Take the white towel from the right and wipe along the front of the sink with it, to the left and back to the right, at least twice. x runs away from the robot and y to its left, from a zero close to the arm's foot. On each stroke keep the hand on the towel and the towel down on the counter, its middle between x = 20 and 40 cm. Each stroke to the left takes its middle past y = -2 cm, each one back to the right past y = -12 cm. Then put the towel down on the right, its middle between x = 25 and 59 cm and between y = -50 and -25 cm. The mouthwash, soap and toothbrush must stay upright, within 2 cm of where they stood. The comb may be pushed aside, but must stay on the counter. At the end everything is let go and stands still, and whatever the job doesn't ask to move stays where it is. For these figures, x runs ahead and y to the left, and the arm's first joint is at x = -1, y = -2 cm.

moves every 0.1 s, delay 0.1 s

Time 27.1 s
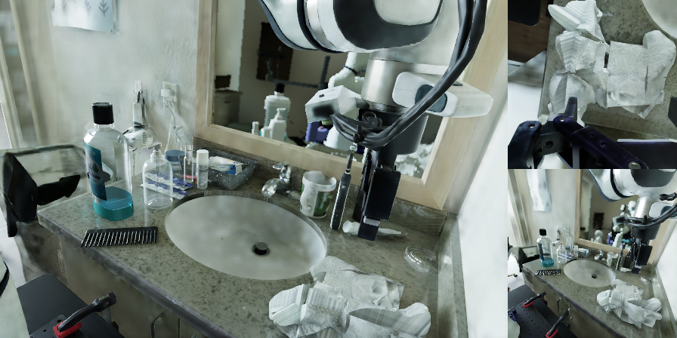C523 R545557341500600500532500595087e436456303

hold
hold
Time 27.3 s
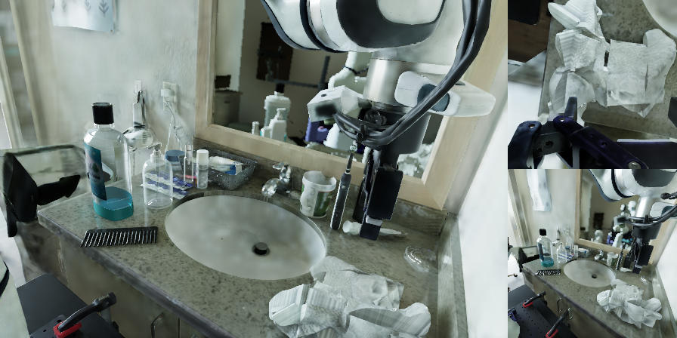C523 R545557341500600500532500595087e436456303

hold
hold
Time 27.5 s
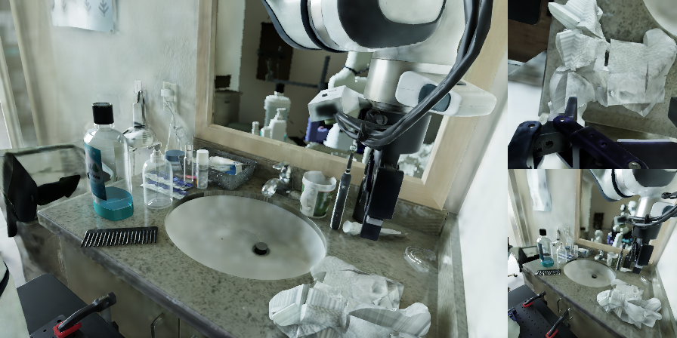C523 R545557341500600500533500595087e436456303

hold
hold
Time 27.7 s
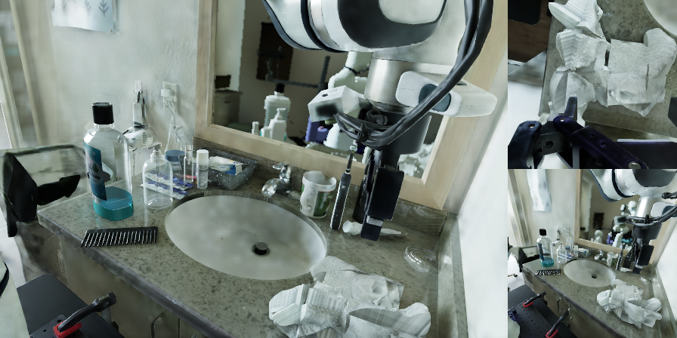C523 R545557341500600500533500595087e436456303

hold
hold
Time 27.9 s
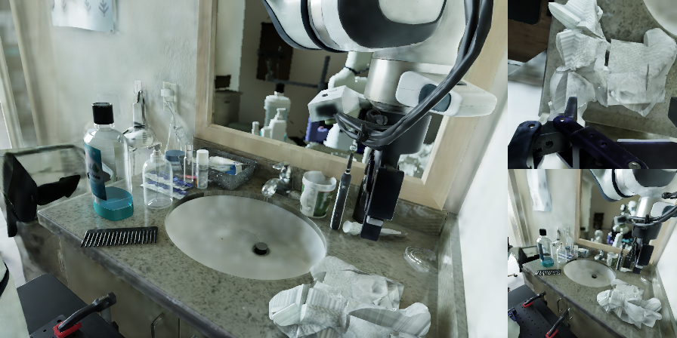C523 R545557341500600500533500595087e436456303

hold
hold
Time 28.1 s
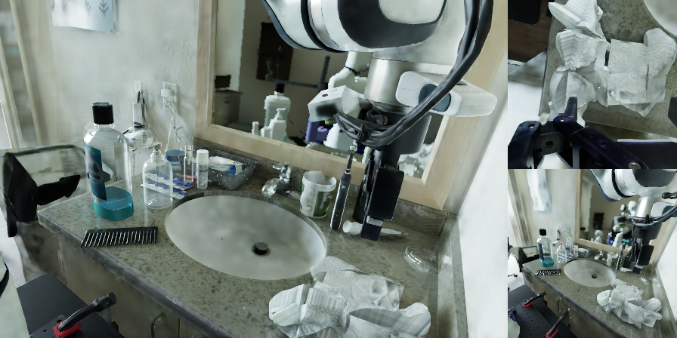C523 R545557341500600500533500595087e436456303

hold
hold
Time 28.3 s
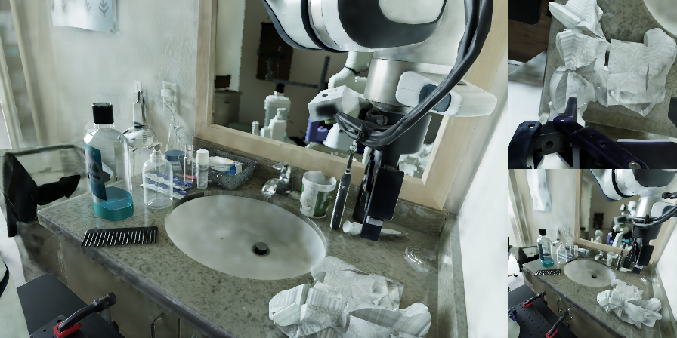C523 R545557341500600500533500595087e436456303

hold
hold
